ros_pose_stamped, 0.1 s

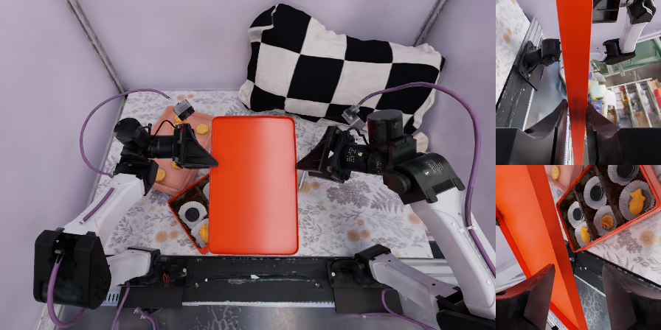R 195 -116 307, 48 68 -55, 8 -66 -75, 51. L 211 105 309, 0 -100 0, -34 0 94, 16. Camera -123 11 857, 51 2 -86, 1 -100 -2
right_pose: {position: {x: 0.1947, y: -0.1164, z: 0.3070}, orientation: {x: -0.878, y: 0.067, z: -0.244, w: 0.407}}
right_gripper: {position: 0.0513}
left_pose: {position: {x: 0.2105, y: 0.1052, z: 0.3090}, orientation: {x: 0.696, y: -0.124, z: 0.123, w: 0.697}}
left_gripper: {position: 0.0156}

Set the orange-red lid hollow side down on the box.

right_pose: {position: {x: 0.1926, y: -0.1005, z: 0.3160}, orientation: {x: -0.818, y: 0.016, z: -0.188, w: 0.543}}
right_gripper: {position: 0.0520}
left_gripper: {position: 0.0000}
